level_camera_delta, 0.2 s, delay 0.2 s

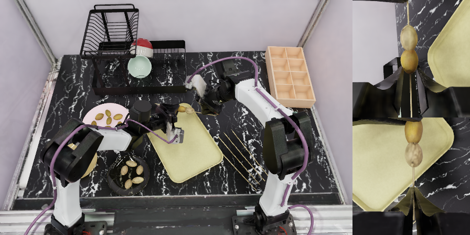R 92 826 539, -59 79 17, 27 -1 96, 1. L -7 843 559, 84 28 47, -8 91 -41, 20. Camera 956, -1 85 53, 100 1 0

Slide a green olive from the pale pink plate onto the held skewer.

R502501499499501499499 L498498500500499500518
